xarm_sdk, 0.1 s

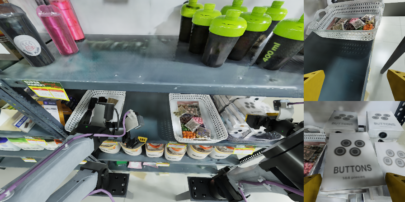R 265 -449 155, 88 11 -46, 11 -99 -1, 93. L 199 80 116, 34 -80 -49, -94 -31 -14, 93. Camera -57 27 584, 67 2 -74, 4 -100 0
right.set_servo_cartesian([264.6, -448.9, 154.9, -178.6, -62.4, 5.3])
right.set_gripper_position(850)
left.set_servo_cartesian([199.0, 80.1, 115.7, -163.7, -59.2, -86.1])
left.set_gripper_position(846)

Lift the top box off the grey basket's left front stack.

right.set_servo_cartesian([264.6, -453.7, 154.2, -179.7, -61.4, 5.4])
left.set_servo_cartesian([199.1, 80.1, 115.6, -163.7, -59.2, -86.1])
